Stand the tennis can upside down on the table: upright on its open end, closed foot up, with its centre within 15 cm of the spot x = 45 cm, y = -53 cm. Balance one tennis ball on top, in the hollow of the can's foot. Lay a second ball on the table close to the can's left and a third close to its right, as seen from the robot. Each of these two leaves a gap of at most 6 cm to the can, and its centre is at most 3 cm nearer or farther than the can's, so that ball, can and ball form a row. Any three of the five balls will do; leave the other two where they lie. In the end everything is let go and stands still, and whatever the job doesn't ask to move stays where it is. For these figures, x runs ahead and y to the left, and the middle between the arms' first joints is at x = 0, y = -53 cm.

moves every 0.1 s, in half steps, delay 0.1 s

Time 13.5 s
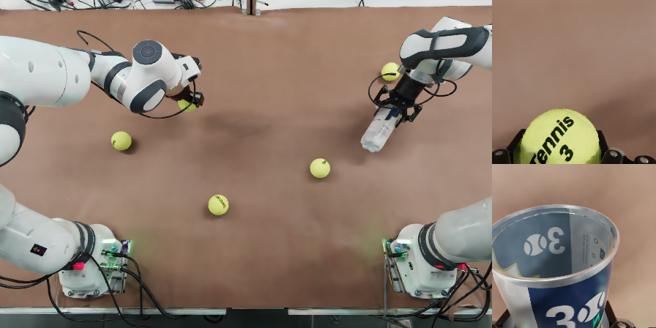C571 R617743375474588460580497440074e634601314 L447736391508598519596497473064e389598307

R415490572499538509490 L583528503501496506490
R412490577501538510490 L588532503502496504490
R407492584501540510490 L589536504504496505490
R411492579502538508490 L581536506504496505490
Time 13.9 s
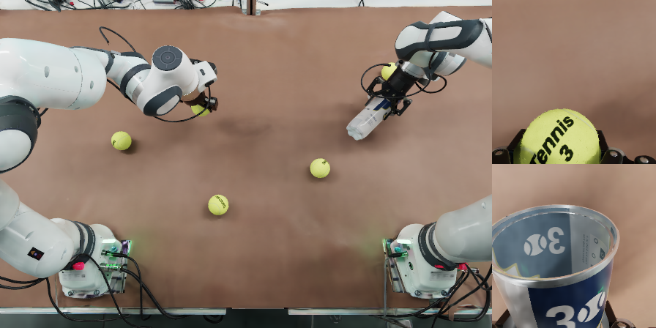C571 R609743384467588466567497426074e633603318 L459737386508598518596497473064e393600307

R409494582502536508490 L578542507504496505490
R406494583501536510490 L575546509504498505490
R407494581501534510490 L570548513504496505490
R419492569501528510490 L556544516504496505490
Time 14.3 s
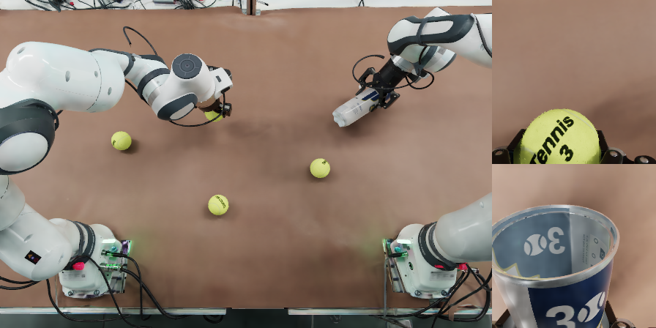C571 R601744394461588474553498415074e631606321 L470740383508598518596497473064e398602309

R430502560501522510490 L542550519504496505490
R437508548501518510490 L528552523506496506490
R443510542501514510490 L520554524506496506490
R446510537501512510490 L519550526507496504490
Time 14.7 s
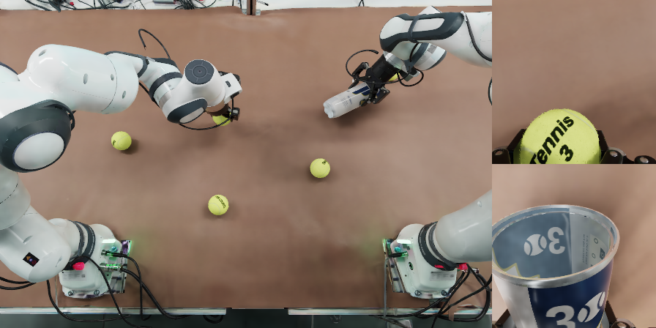C571 R596747401459588478544498410074e630609325 L475745381507598517596498473064e403606312

R447506533501510510490 L519546526506498501490
R448500531501510510490 L519540526506498501490
R449496529502508508490 L519538526506498501490
R449494529502508508490 L518536523508498503490
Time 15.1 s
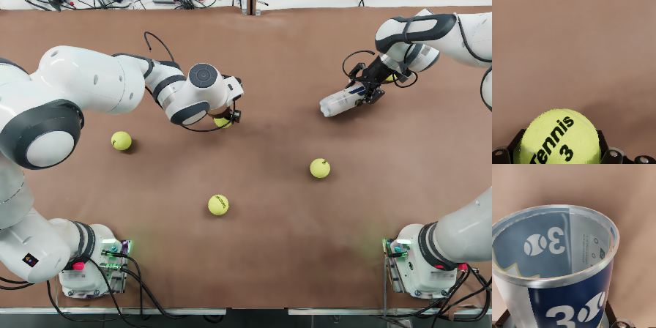C571 R594750403458588479541498409074e629612328 L476749381506598517596498473064e405608313

R450494528502508508490 L520536524508498503490
R451492526501508510490 L518534523509496501490
R456490522501506510490 L518530523507496500490
R459486519501506510490 L516526524507498500490
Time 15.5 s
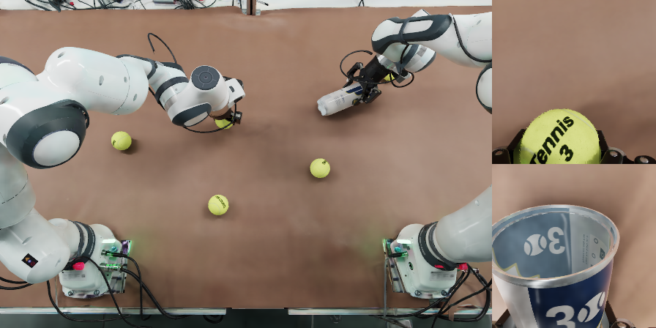C571 R593752405458589480539497408074e629614329 L477751381506598517596499473064e406609314

R461484518501504510490 L513522525506498501490
R462482516501504510490 L513520525506498501490
R462482516501504510490 L511520524506498501490
R466484512502502508490 L511520521506498501490
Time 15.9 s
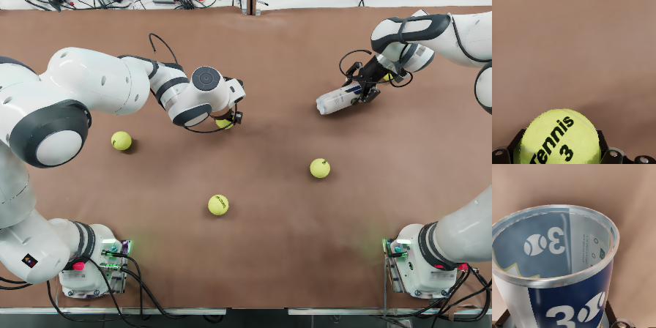C571 R591752406457588481537498407074e628614330 L477751382506598518596499474064e407610315

R475488506 L510518514
R488494500 L507510507
R497498498 L503502502
R502500497 L500496500
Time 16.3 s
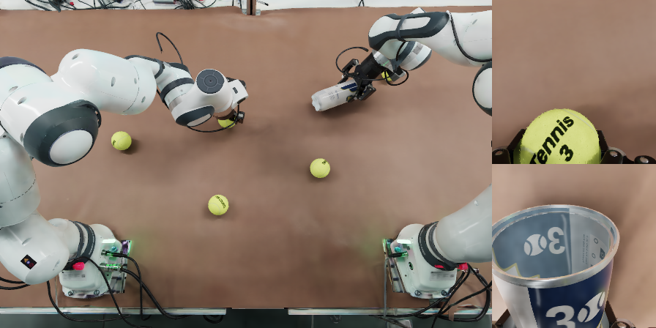C571 R587750407454587482536500407074e627614330 L479755384506598520597500474064e409613316

R504500498 L496492500
R506500499 L494492499
R506500499 L495494497
R504500500 L495494497
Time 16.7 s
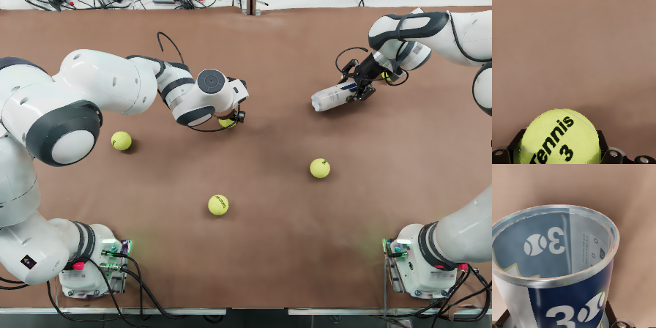C571 R587750407454587481537499407074e627614330 L479755385506598520597500474064e409613316

R504500500 L496494495
R504500500 L496494495
L496494495
L494494494
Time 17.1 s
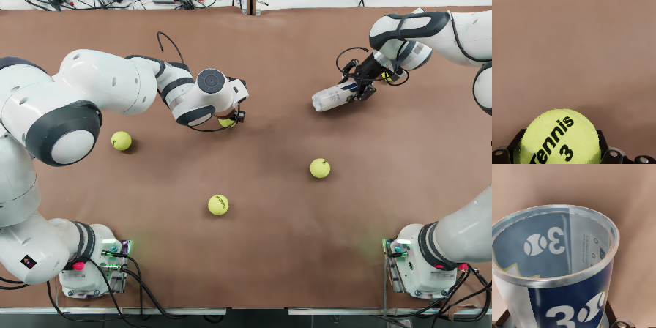C571 R587750407454587481537500407074e628614330 L479754385506598520597500474064e409613316

L494496494
L494498494
L496500495
L497500498
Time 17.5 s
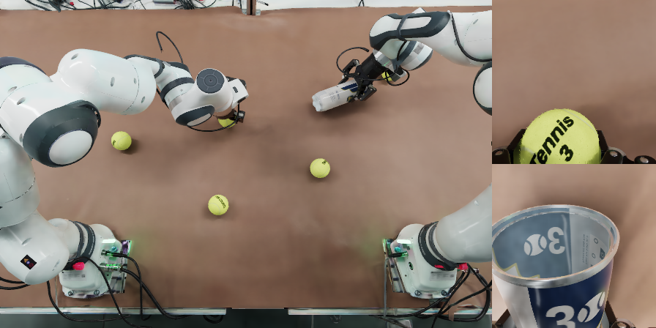C571 R588750407454587481537500407074e628614330 L479754385506598520597500474064e409612316

hold
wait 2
R498506499 L500508500
R498512499 L500514500
R498512499 L500514500
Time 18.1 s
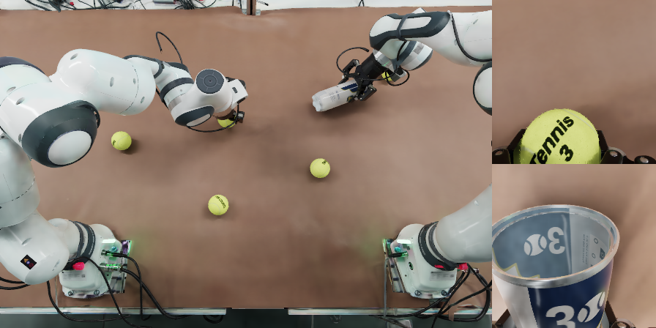C571 R588750407454587481537500407074e628614330 L478754384505598520597500474064e409612316

R500516500 L501520503
R499518502 L502524504
R500516504 L504524505
R499512506 L506524506
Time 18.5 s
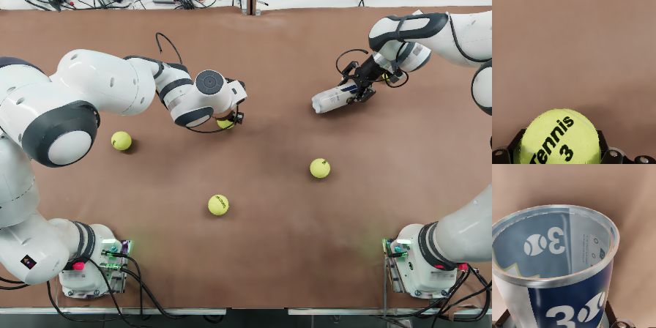C571 R588752406454586480537499407074e628615331 L478755383505598520597500474064e409612316

R500508507 L507522507
R500506507 L509520508
R500504507 L509518508
R500504504 L509516508
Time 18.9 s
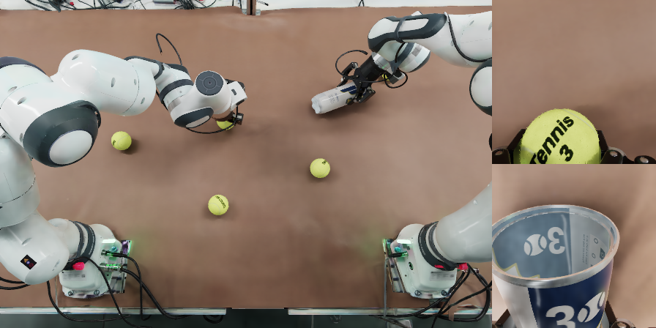C571 R588753406454586480537499407074e628616331 L477755383505598520597500474064e409613316

R500502504 L509516508
R499502502501502498514 L509510508500500500521
R498500499500500500511 L509506508500500500521
R497500498500500500511 L507500507500500500522
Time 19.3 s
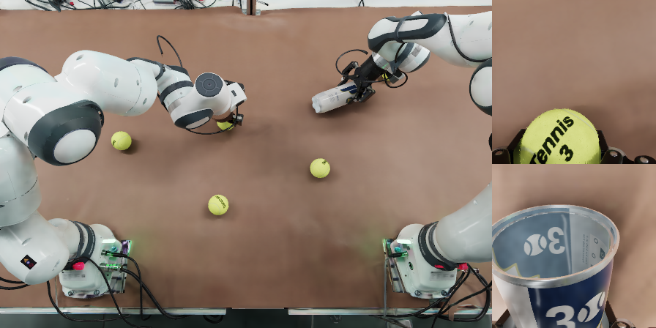C571 R588753407454587481537500407076e628616331 L478757384506598520597500474067e410614317

R497500498500500500507 L505498503500500500515
hold
hold
L498500496
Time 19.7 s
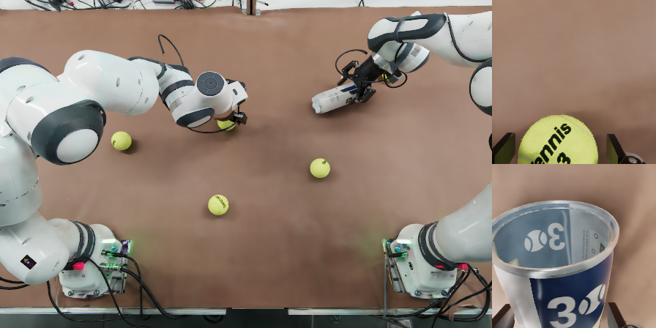C571 R587753407454587481537500407085e628616331 L479757385506598520597499474085e410614317

L498500496
L497500498
L497500498
L497500498
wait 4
R507488500 L498486496
R515476502 L499472494
R524458508 L497456489
R531440510 L497438486
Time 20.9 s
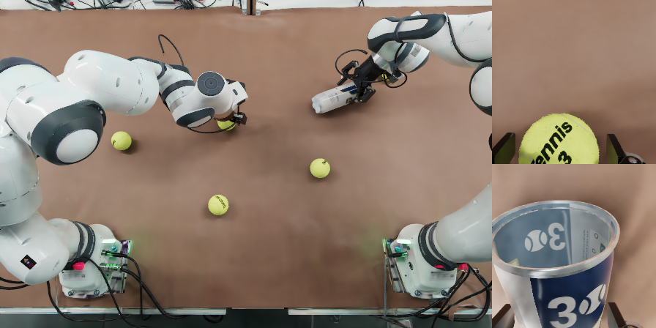C571 R588753407454587482537500407085e628616331 L478757385505598520597500474085e410614317

R539420510500500496500 L494422480
R542408508500500493500 L490414475
R514414492505498477500 L469412471
R489428476507498462500 L451412469
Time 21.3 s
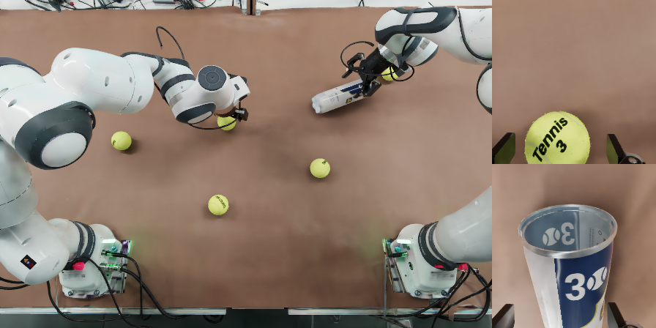C571 R591745411454587485536503407085e628612328 L480748384505598521597501475085e407610314

R465450462511498453500 L426420470494504499500
R452468456514498447500 L410426474493506500500
R469480459512500458500 L419444478493506500500
R483486463513500461500 L417448479494504499500
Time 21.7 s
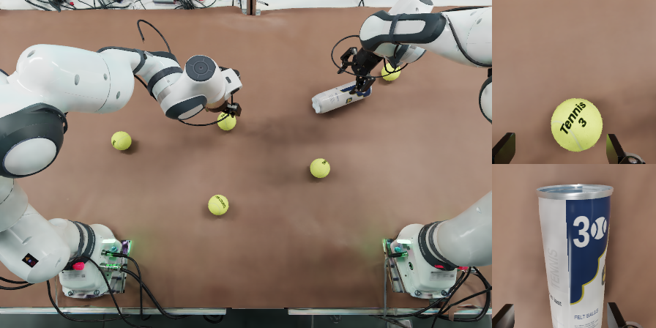C571 R583738409471595490537501407085e622607321 L472738383504598520597501474085e400603308

R496488472513500461500 L415452477494506499500
R507488478512502462500 L421456476494506499500
R497486479513502461500 L412454478494506499500
R491484480514500462500 L408450480494506499500
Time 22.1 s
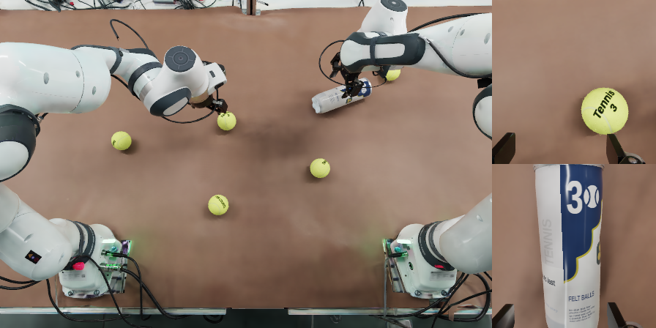C571 R577738405487599495537500407085e616605316 L461732382504598517596501473085e393598303

R490484482514500462500 L408450480494506499500
R488484481516500463500 L406450481496506500500
R487484483517502461500 L404450480496508500500
R491484485516502463500 L407454479496508500500
